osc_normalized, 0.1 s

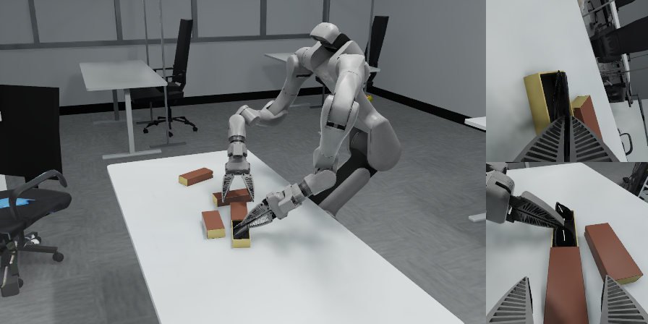R 403 55 75, 23 68 -70, 95 -31 0, 106. L 438 223 50, 83 -22 -52, 42 -36 83, 4. Camera 983 1685 861, -32 -88 -34, -94 35 0

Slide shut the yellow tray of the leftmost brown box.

[0.005, 0.023, -0.075, 0.000, 0.000, 0.000, -0.79, -0.002, -0.001, 0.008, -0.004, -0.004, -0.003, 0.71]
